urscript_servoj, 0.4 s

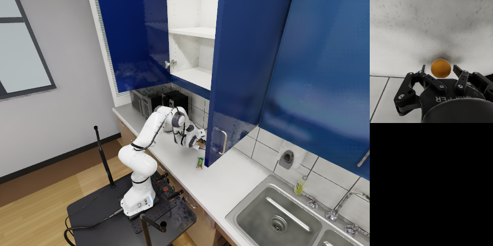R joints 16 48 -2 -112 -4 196 2, 700 185 210, 56 14 -82, -25 97 0, 87. Camera -245 -722 1275, 53 65 -54, 77 -63 0
servoj([0.2735, 0.8439, -0.0275, -1.9558, -0.0647, 3.4161, 0.0308])
rq_move(2)

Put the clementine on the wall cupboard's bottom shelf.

servoj([0.2643, 0.8651, -0.0202, -1.9273, -0.0764, 3.4072, 0.0234])
rq_move(0)
